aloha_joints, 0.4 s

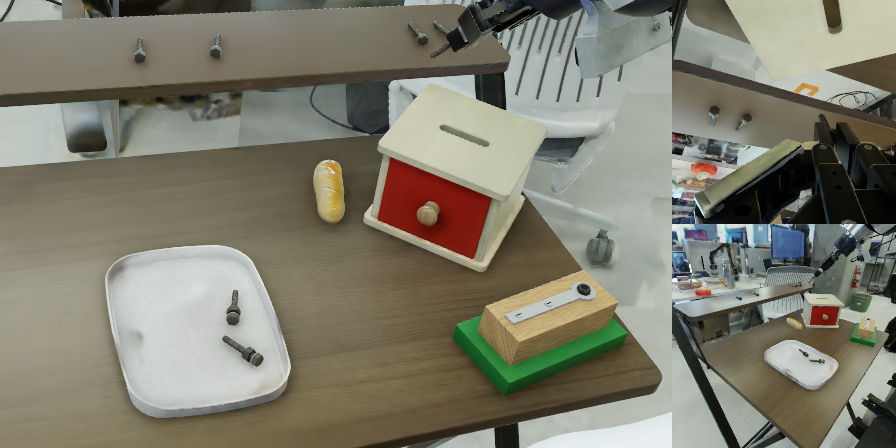R joints -43 41 32 -94 24 151 -77, 767 -143 213, 50 37 -78, -58 81 2, 13. Camera -97 213 690, 74 -22 -63, -17 -98 15
[-0.744, 0.710, 0.562, -1.647, 0.426, 2.633, -1.337, 0.14]

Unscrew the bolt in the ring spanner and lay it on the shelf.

[-0.733, 0.925, 0.703, -1.512, 0.530, 2.909, -1.407, 0.00]
